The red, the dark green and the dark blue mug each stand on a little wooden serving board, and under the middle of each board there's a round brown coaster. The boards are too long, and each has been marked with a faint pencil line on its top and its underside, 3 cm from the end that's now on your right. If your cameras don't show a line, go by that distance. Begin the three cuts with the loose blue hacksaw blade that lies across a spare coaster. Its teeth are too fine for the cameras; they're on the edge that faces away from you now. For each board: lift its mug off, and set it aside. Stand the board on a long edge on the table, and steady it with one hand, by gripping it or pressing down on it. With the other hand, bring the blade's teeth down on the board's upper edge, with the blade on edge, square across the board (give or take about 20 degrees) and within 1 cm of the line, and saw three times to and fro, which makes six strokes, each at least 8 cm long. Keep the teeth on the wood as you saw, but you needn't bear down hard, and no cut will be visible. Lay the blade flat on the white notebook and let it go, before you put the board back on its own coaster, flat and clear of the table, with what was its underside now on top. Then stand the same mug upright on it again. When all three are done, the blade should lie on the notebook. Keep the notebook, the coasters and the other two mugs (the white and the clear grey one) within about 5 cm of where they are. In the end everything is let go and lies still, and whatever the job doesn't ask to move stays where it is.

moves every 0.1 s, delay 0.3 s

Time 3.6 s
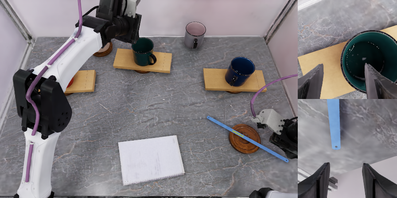C561 R609667296500600500554500584037 L482642402535559573590499457044

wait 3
L503504503
L505508505502501500500
L508519509
L510534512
L510545513
L510550511497501502500
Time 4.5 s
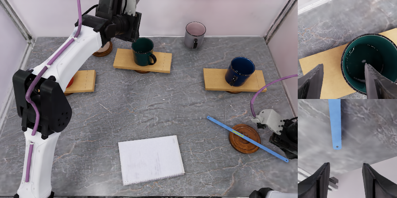C561 R609667295499600500554500584037 L482640403536557574590499457044

L507540508497501502500
L506525506
L505511504
L504505503
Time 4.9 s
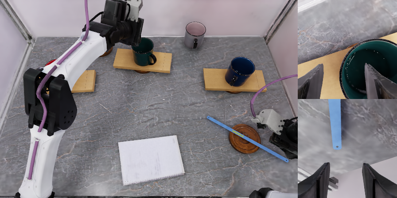C561 R609667295499600500554500584037 L484650406535558573590499457044

L504506503
L504507502
L504507502
L503508501
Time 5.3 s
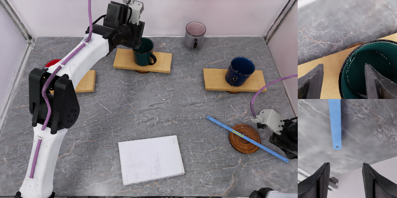C561 R609667295499600500554500584037 L484653406535559573590499457044

L502508501
L501506500
L500504500
hold
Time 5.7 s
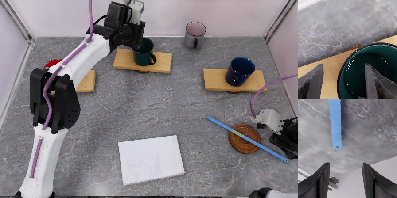C561 R609667295499600500554500584037 L485654407536558573590499457044

hold
hold
hold
hold
